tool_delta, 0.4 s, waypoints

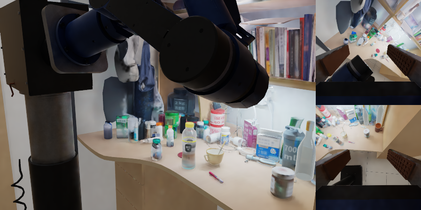R 195 43 721, 39 84 37, 61 6 -79, 75. L -406 46 1462, 62 67 41, 78 -45 -43, 75. Base. Camera 616, 0 22 98, 100 0 0

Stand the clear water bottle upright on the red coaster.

R500500500500500500500 L500500500500500500500 B517491503
